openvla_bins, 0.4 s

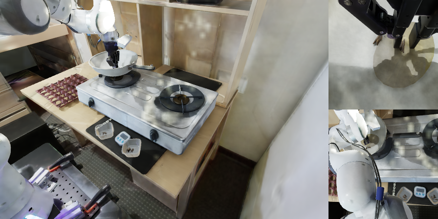R -288 -244 989, 1 76 65, 16 -64 75, 19. Camera 624, -1 -76 -65

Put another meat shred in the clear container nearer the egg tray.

128 128 128 128 128 128 50
